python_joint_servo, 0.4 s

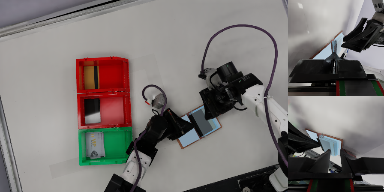R joints 10 112 70 -48 -25 -1, 286 -180 24, -8 42 -90, 18 -89 -43, 34. L joints -44 121 54 32 27 -72, 268 -98 24, 21 -84 -51, 12 -49 86, 1. Camera 294 66 1162, 10 -3 -99, -27 -96 0
right.servo_j([0.170, 1.960, 1.217, -0.836, -0.435, -0.019])
right.gripper.move(0.034)
left.servo_j([-0.767, 2.110, 0.936, 0.567, 0.474, -1.258])
left.gripper.move(0.001)

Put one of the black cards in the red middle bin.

right.servo_j([0.177, 1.973, 1.201, -0.826, -0.395, -0.029])
right.gripper.move(0.033)
left.servo_j([-0.738, 2.110, 0.892, 0.623, 0.527, -1.253])
left.gripper.move(0.000)
